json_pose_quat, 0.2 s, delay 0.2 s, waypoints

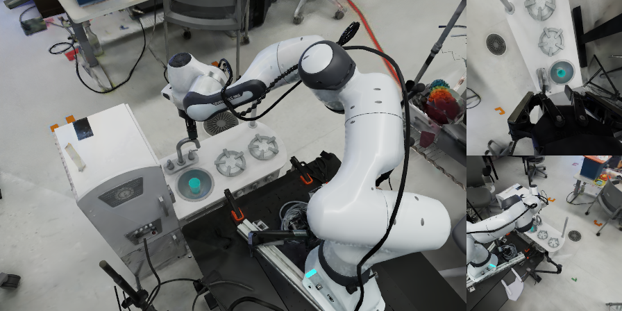R 660 137 252, 1 -2 -100, -96 28 -1, 52. Camera -112 362 1240, 51 -26 -82, -45 -89 0
{"arm": {"position": [0.660, 0.137, 0.252], "rotation": [0.003, 0.601, -0.799, 0.009], "gripper": 0.052}}

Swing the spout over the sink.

{"arm": {"position": [0.683, 0.148, 0.227], "rotation": [-0.001, 0.632, -0.775, 0.001], "gripper": 0.053}}
